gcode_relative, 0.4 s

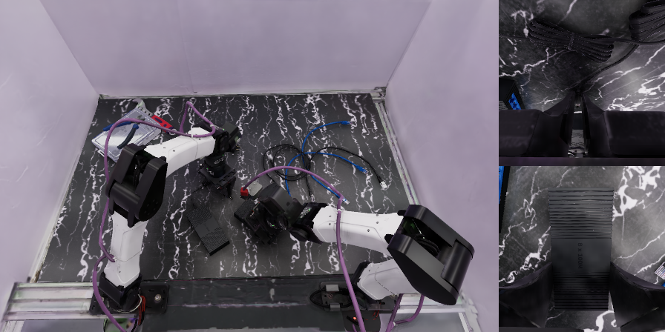R 201 -57 21, 40 47 -78, 76 -65 0, 65. L 309 57 14, -5 3 -100, 71 -70 -6, 7. Camera -117 -14 843, 53 -1 -84, -2 -100 0

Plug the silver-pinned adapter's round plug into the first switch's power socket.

T1 G91 G1 X0.7 Y-0.4 Z-0.2 A-0.3 B-0.5 C-0.4 S39.8
T2 G91 G1 X-9.9 Y-8.3 Z-2.4 A-0.3 B-0.1 C0.4 S0.0
